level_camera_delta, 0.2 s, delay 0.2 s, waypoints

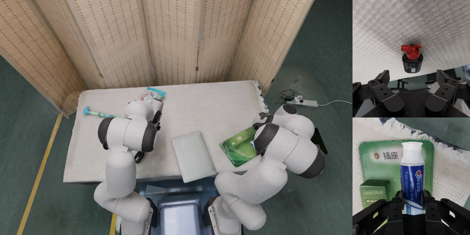R 546 1163 554, 0 100 0, 47 0 -88, 27. L -244 1186 504, -35 70 -62, 87 0 -50, 85. Camera 1254, -2 85 52, 100 2 0

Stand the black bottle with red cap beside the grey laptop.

R493502492499499500473 L499499501500501498501
